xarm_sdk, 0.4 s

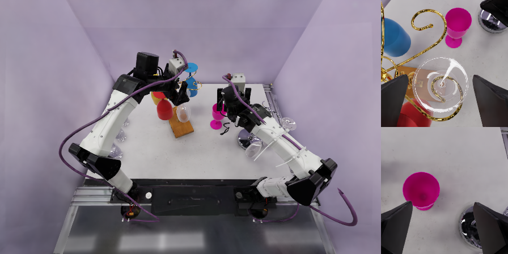R 361 -176 291, 88 -16 -45, -11 -99 13, 81. L 363 47 357, 44 -76 -48, -86 -51 2, 85. Camera -110 11 858, 51 0 -86, 0 -100 0
right.set_servo_cartesian([361.3, -176.3, 291.5, 164.3, -62.4, 7.6])
right.set_gripper_position(758)
left.set_servo_cartesian([362.9, 47.3, 357.1, 177.2, -61.2, -56.6])
left.set_gripper_position(799)

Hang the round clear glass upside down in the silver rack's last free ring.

right.set_servo_cartesian([362.9, -133.6, 176.2, 170.4, -66.5, -2.5])
right.set_gripper_position(752)
left.set_servo_cartesian([363.1, 47.4, 357.1, 177.3, -61.2, -56.6])
left.set_gripper_position(792)
